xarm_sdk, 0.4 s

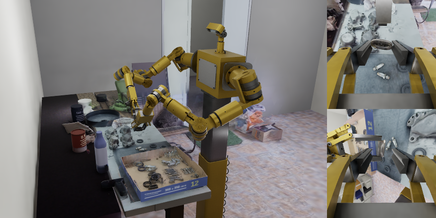R 501 3 159, 1 70 -71, 1 -71 -70, 43. L 503 47 129, 1 -71 -71, -100 0 -1, 44. Camera 936 1678 869, -32 -88 -34, -94 34 0
right.set_servo_cartesian([500.9, 2.6, 158.5, -135.3, -0.5, 0.0])
right.set_gripper_position(403)
left.set_servo_cartesian([503.4, 47.2, 129.4, -179.4, -45.1, -90.4])
left.set_gripper_position(408)

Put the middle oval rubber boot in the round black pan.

right.set_servo_cartesian([503.1, 30.9, 134.3, -135.2, -0.7, 0.4])
right.set_gripper_position(407)
left.set_gripper_position(304)
